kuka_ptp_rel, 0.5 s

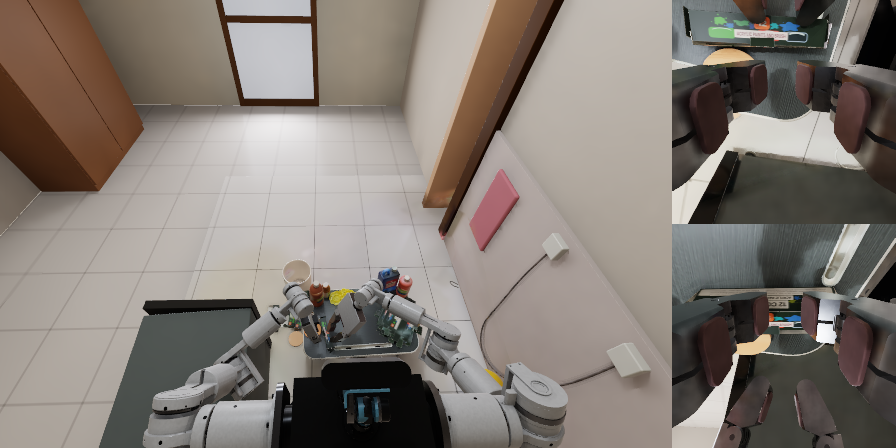R joints 146 -101 14 43 75 -65 -59, 461 42 48, -12 41 -90, -97 -23 3, 43. L joints -112 -93 142 -90 -24 99 17, 442 117 95, -4 -19 -98, -96 -25 9, 39. Camera -86 66 1549, 65 -3 -76, -3 -100 2

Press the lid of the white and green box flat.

R: PTP_REL {A1 0.52, A2 -0.43, A3 -0.15, A4 -1.65, A5 0.96, A6 0.17, A7 -1.21}
R: GRIP(42.2)
L: GRIP(38.2)
